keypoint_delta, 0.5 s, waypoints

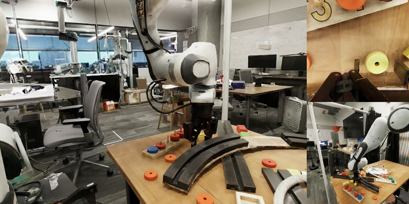R 157 290 602, -1 100 0, 86 1 51, 54. Camera 305, -1 21 98, 100 2 0

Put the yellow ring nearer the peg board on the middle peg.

R501500501506500502498499498
